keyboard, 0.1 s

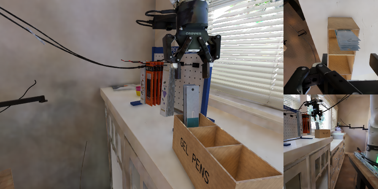R 125 62 380, 3 98 -20, 99 0 17, 71. Camera 272, 0 27 96, 100 0 0

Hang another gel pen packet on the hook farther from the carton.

> f4 s1 x1
